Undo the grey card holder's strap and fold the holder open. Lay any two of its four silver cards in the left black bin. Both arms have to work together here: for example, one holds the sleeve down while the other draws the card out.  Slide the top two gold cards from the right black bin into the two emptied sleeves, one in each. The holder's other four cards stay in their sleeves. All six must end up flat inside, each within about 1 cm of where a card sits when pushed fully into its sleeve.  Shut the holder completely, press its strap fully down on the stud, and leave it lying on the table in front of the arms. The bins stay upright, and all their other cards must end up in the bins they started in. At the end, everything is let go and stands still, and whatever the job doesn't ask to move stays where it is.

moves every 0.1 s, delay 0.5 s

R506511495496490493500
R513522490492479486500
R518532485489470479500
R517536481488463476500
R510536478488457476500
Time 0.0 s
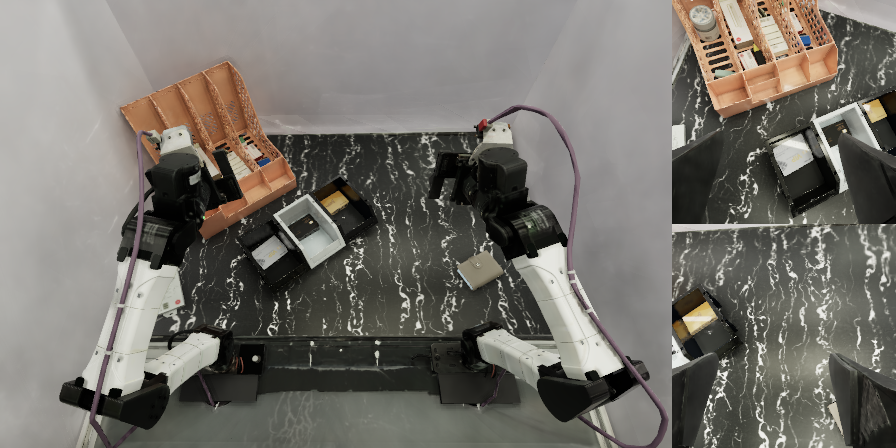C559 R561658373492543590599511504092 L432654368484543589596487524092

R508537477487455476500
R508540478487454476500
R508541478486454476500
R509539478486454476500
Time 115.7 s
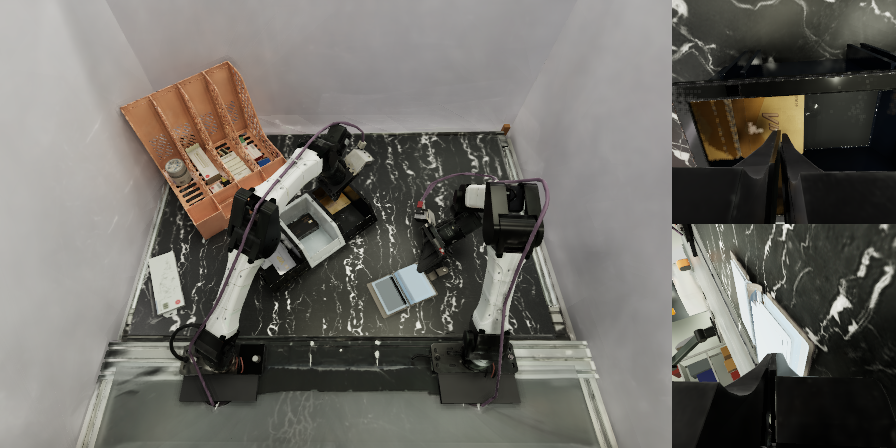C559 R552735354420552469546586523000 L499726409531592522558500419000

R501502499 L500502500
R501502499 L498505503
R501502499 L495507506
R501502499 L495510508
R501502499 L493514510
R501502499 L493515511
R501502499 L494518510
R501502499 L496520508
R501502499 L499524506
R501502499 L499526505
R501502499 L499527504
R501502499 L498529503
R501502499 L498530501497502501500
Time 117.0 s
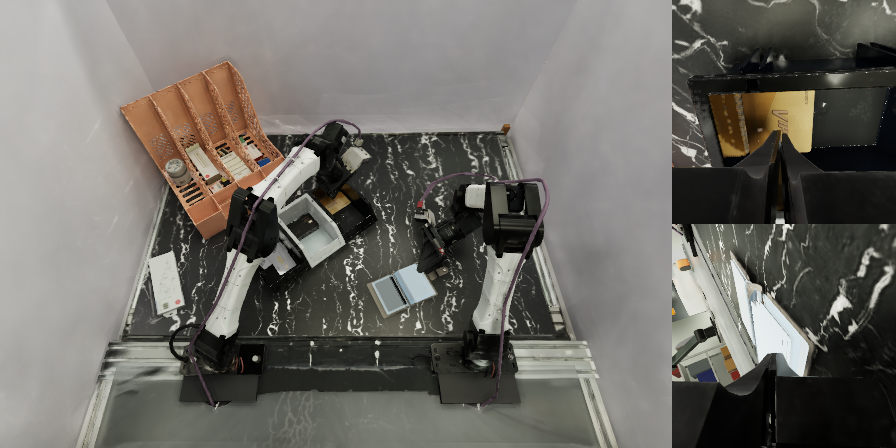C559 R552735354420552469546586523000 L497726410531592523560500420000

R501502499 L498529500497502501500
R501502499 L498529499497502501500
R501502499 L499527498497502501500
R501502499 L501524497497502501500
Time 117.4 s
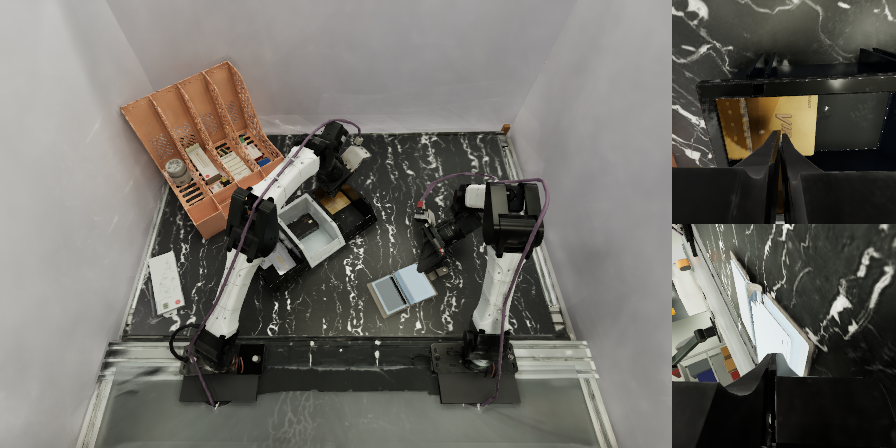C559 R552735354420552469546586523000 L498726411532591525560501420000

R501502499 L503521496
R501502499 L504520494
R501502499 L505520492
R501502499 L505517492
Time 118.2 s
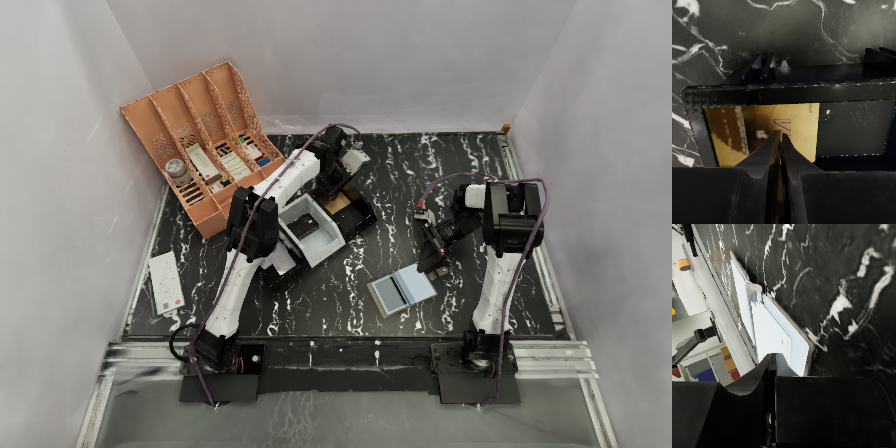C559 R552735354420552469546586523000 L497730410531592523559500420000

R501502499 L504500496
R501502499 L504492499
R501502499 L502487500
R501502499 L501482502
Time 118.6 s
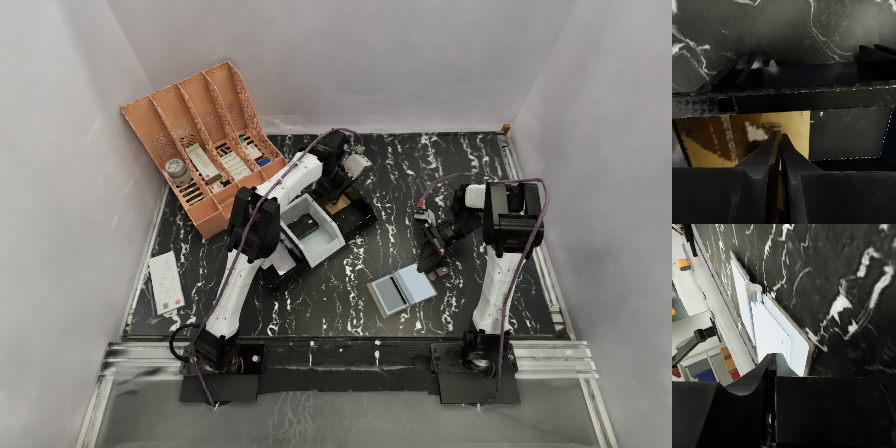C559 R552735354420552469546586523000 L498732408531593521558499419000

R501502499 L501481502
R501502499 L500482502
R501502499 L499490499
R501502499 L498495498
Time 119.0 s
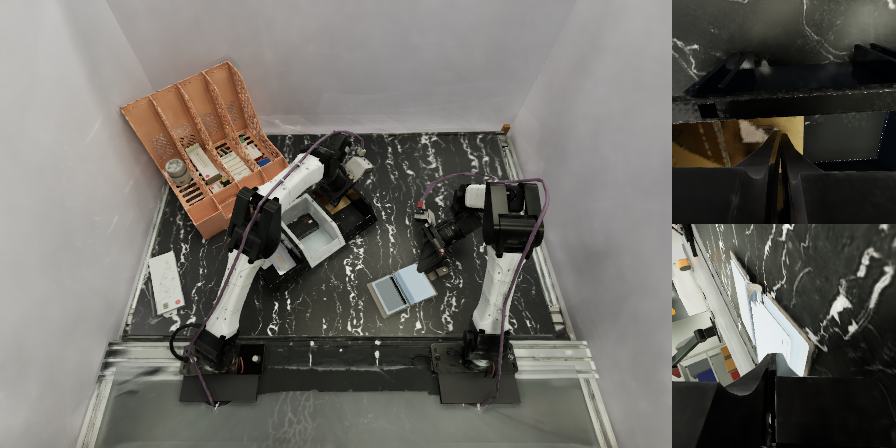C559 R552735354420552469546586523000 L499733407530593521558499419000

R501502499 L499498498
R501502499 L500498498
R501502499 L501498499
R501502499
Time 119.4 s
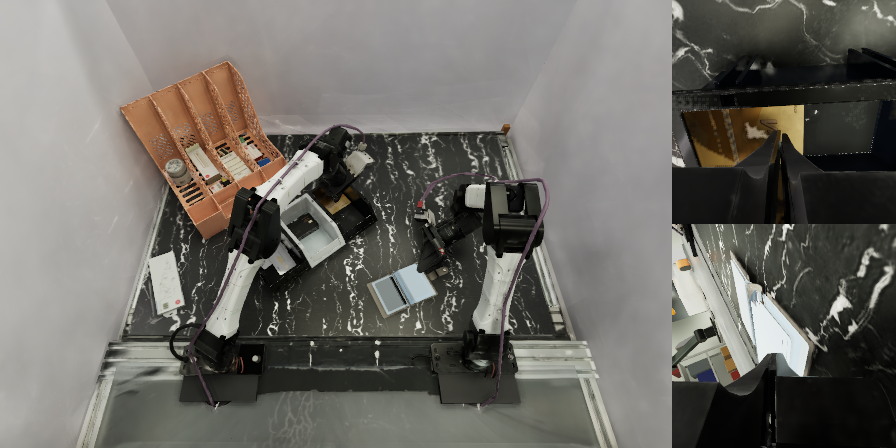C559 R552735354420552469546586523000 L500727408532592522558500419000

R501502499
R501502499
R501502499
R501502499
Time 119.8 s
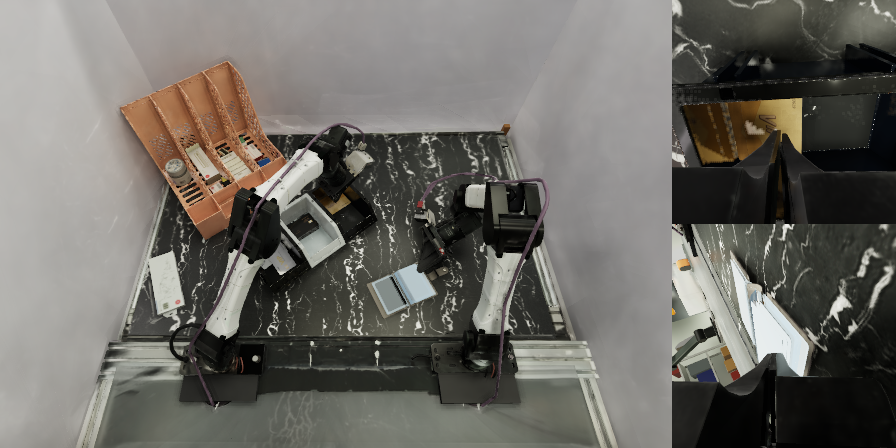C559 R552735354420552469546586523000 L499727408531593521558499419000

R501502499
R501502499
R501502499
R501502499
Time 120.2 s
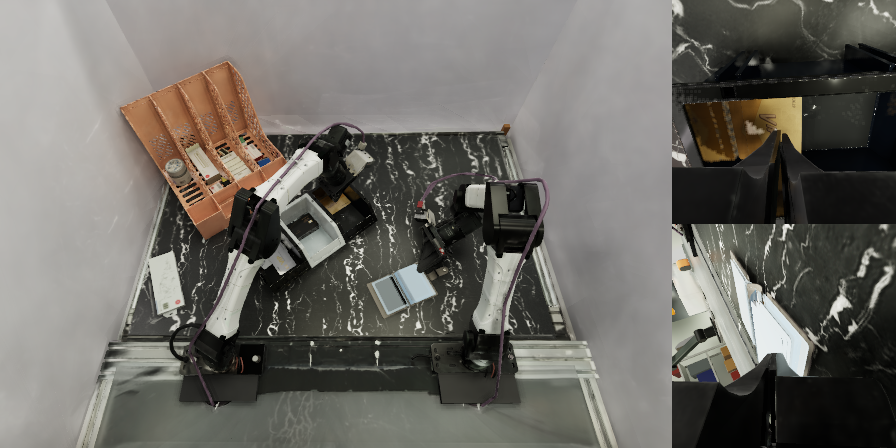C559 R552735354420552469546586523000 L499727408531593522558499419000

R501502499
R501502499 L498503504
R501502499 L495505507
R501502499 L494509510
R501502499 L491515511
R501502499 L490519509
R501502499 L492523507
R501502499 L495526504
R501502499 L498530502497501501500
R501502499 L499530502
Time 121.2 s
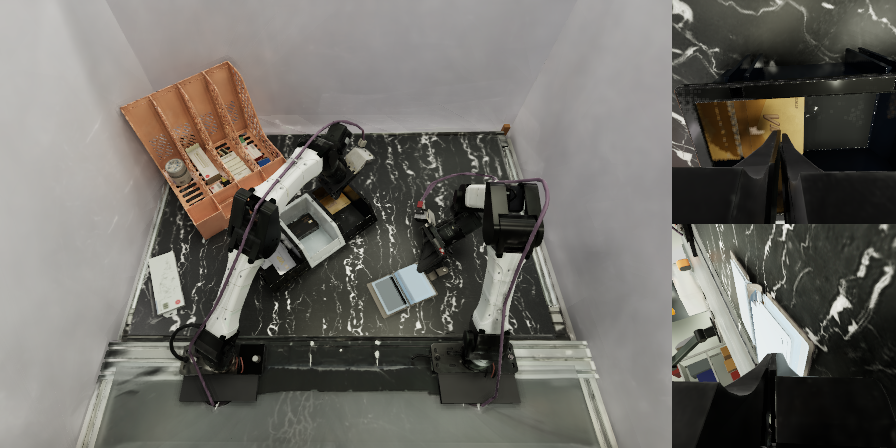C559 R552735354420552469546586523000 L499725410532592524559500419000

R501502499 L498531502
R501502499 L497532501497501501500
R501502499 L497533500497501502500
R501502499 L497531499497501502500
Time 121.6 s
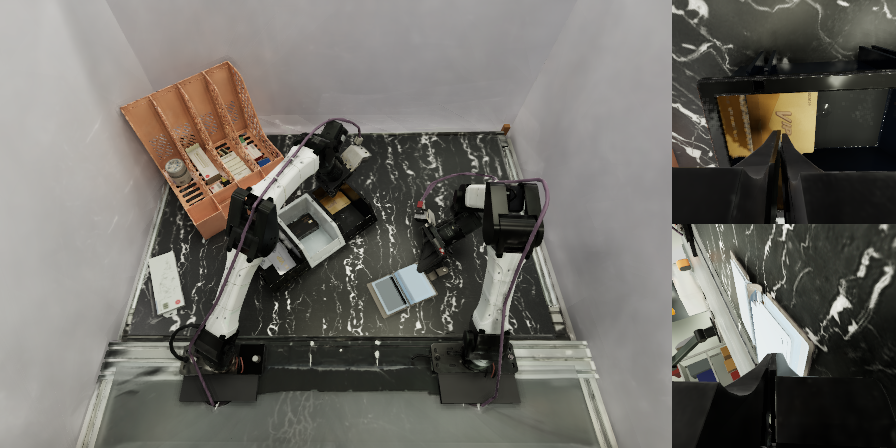C559 R552735354420552469546586523000 L497725411532592524559501419000

R501502499 L498528499497501501500
R501502499 L500527498497501501500
R501502499 L501525496497501501500
R501502499 L502523494497501501500
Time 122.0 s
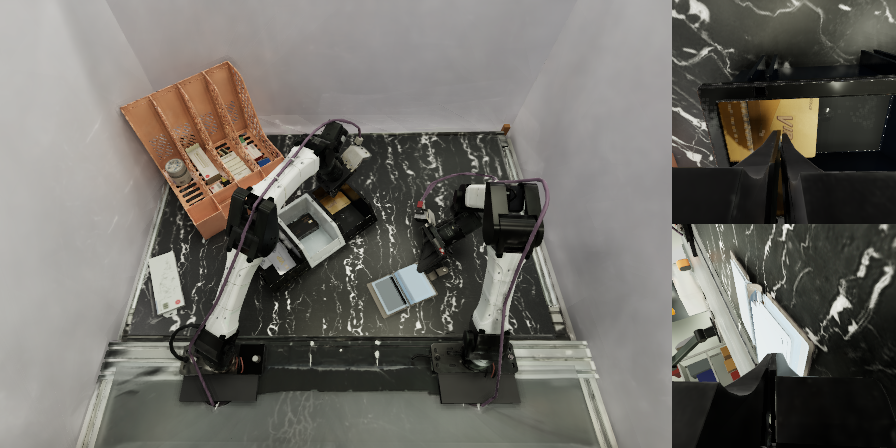C559 R552735354420552469546586523000 L498727411532591524559501419000

R501502499 L503522492497501501500
R501502499 L504520492
R501502499 L505516492
R501502499 L507513493
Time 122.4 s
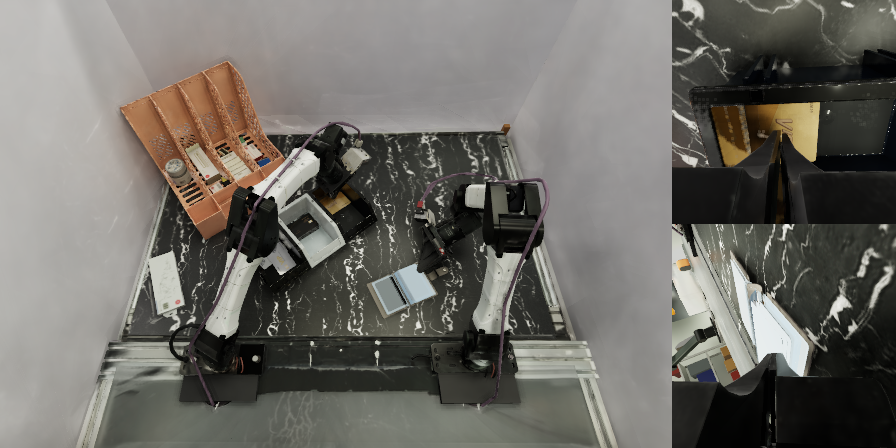C559 R552735354420552469546586523000 L498728411532592524559501419000

R501502499 L506510493
R501502499 L505507494
R501502499 L505506495
R501502499 L503499496
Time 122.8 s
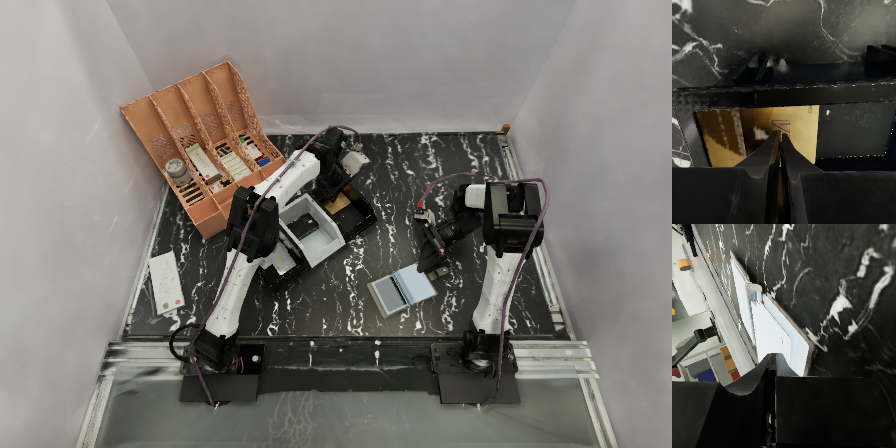C559 R552735354420552469546586523000 L497731410531592522559500419000

R501502499 L503494498
R501502499 L501488499
R501502499 L500483501
R501502499 L500480502
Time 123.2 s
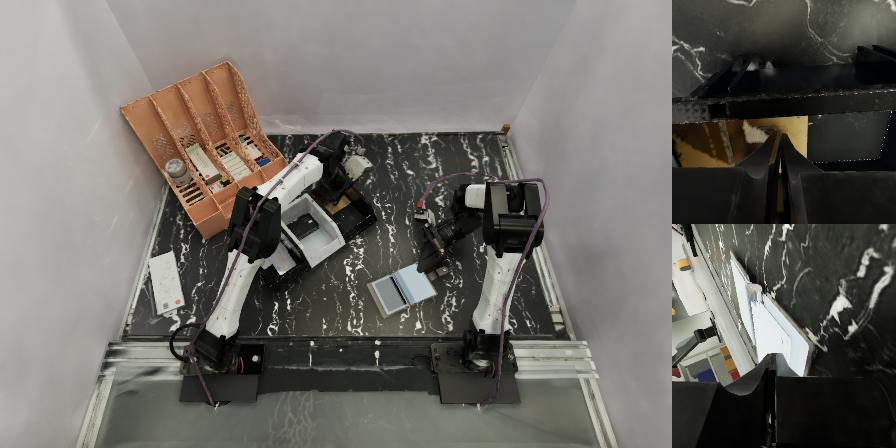C559 R552735354420552469546586523000 L499733408531593521558499418000

R501502499 L500480502
R501502499 L498488500
R501502499 L497496497
R501502499 L498499497
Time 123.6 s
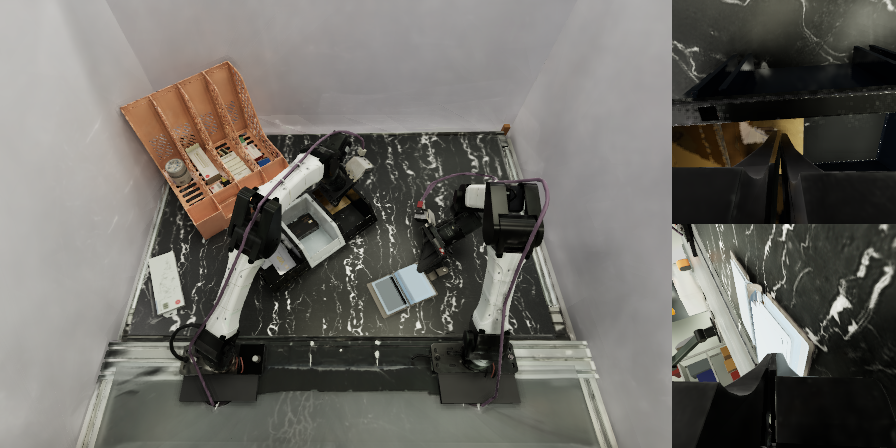C559 R552735354420552469546586523000 L499732407531593520558499418000

R501502499 L499499498
R501502499
R501502499
R501502499
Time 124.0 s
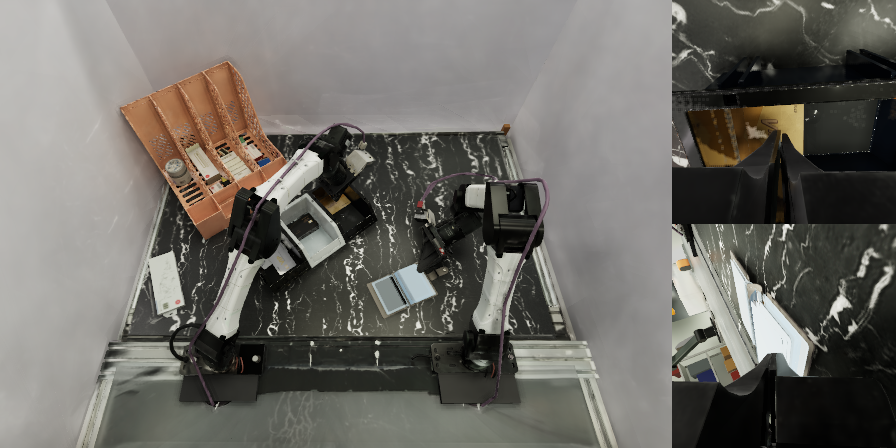C559 R552735354420552469546586523000 L500727408532592522558499418000

R501502499
R501502499
R501502499
R501502499
